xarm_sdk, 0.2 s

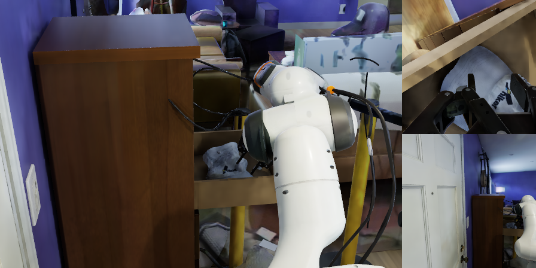R 694 154 -8, -13 52 -84, 21 84 49, 48. Camera -639 126 749, 89 11 -44, 12 -99 0
arm.set_servo_cartesian([693.8, 154.2, -7.7, 149.6, -12.7, 173.5])
arm.set_gripper_position(465)

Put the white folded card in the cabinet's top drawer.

arm.set_servo_cartesian([694.0, 153.0, -6.7, 149.1, -12.4, 173.9])
arm.set_gripper_position(472)
